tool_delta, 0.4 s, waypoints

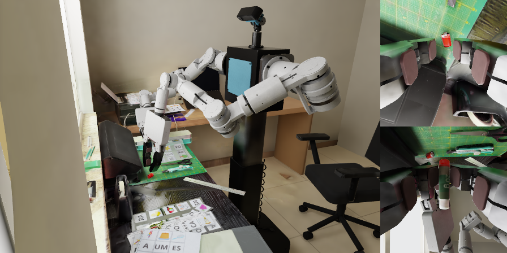R -189 589 1344, 26 43 -87, 96 -3 27, 24. L -200 651 1188, -20 98 -2, 62 11 -78, 44. Camera 711, 0 34 94, 100 0 0

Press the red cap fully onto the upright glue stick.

R500500500500500500499 L499501505500500500499
